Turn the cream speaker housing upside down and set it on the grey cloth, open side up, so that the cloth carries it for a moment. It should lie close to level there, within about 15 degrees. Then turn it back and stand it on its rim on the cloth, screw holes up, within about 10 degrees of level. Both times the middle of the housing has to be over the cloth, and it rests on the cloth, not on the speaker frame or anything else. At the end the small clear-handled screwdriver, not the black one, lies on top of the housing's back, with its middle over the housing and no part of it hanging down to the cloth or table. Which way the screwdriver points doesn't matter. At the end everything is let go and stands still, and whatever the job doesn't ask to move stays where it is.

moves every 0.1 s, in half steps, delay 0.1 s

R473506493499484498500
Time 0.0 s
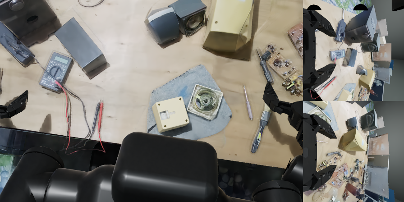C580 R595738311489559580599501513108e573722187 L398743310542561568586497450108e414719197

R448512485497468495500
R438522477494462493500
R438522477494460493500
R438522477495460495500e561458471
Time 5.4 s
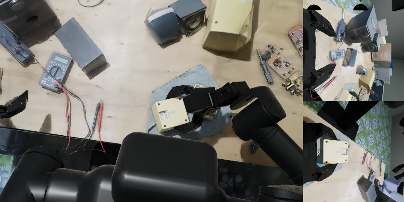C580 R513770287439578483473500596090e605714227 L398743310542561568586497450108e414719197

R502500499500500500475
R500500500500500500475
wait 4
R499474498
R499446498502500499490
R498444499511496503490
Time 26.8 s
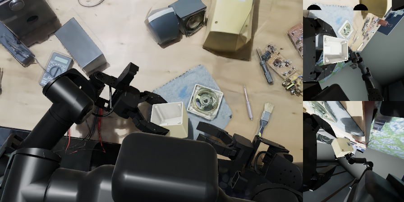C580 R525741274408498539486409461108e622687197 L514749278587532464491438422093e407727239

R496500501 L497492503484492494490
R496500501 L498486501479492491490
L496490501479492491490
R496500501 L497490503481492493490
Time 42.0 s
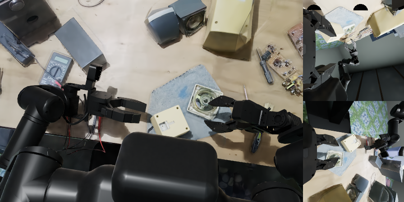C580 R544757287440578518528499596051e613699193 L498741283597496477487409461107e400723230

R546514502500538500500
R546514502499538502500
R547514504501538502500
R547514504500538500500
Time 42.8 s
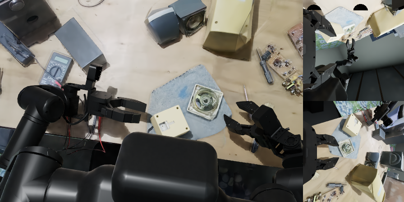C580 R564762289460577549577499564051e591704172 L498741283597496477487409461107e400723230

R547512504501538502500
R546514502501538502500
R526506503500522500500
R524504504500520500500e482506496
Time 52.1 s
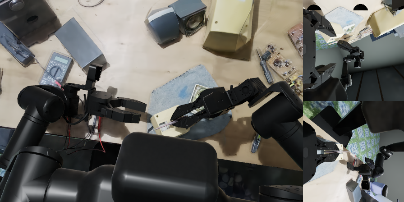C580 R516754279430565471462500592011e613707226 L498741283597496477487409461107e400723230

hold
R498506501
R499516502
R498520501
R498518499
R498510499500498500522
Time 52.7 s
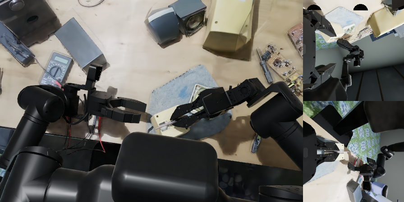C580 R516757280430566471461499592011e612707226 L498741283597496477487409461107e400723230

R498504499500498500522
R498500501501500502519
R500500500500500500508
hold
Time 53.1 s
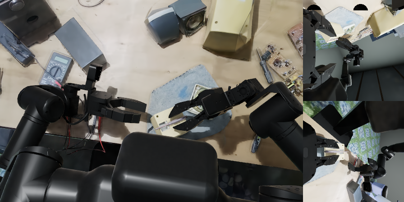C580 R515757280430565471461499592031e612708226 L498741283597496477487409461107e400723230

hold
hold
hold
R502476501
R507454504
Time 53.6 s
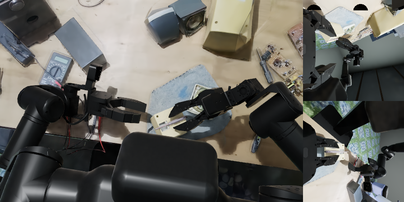C580 R515757279430565471461500592031e612707226 L498741283597496477487409461107e400723230

R524440512501500502519
R536436517500500500519
R548432524501502498514
R555428529504502499506
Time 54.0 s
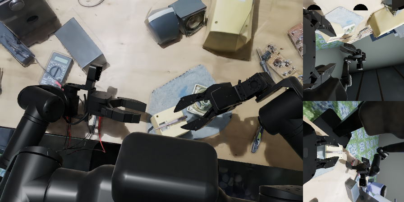C580 R520745281430564470460500592046e615704227 L498741283597496477487409461107e400723230

R536458519
R513488511
R502498499
hold
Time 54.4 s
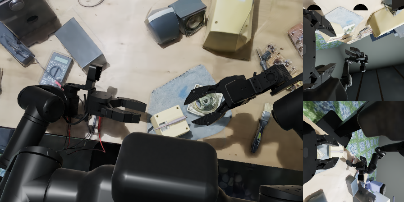C580 R526738284430565471461499592049e618700227 L498741283597496477487409461107e400723230

hold
hold
hold
hold
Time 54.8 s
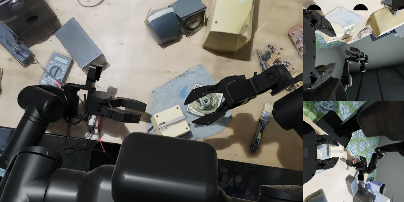C580 R526737284430565471461499592050e618699227 L498741283597496477487409461107e400723230

hold
hold
hold
hold
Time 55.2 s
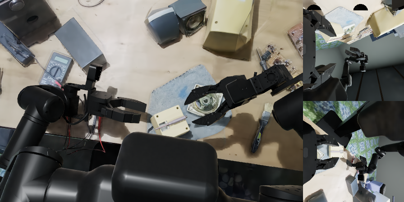C580 R526737284430565471461499592050e618699227 L498741283597496477487409461107e400723230

hold
hold
hold
hold
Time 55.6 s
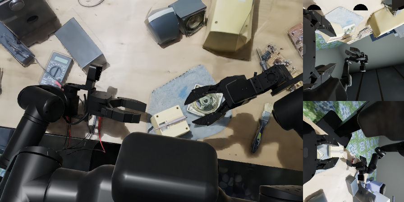C580 R526737284430565471461499592050e618699227 L498741283597496477487409461107e400723230

done
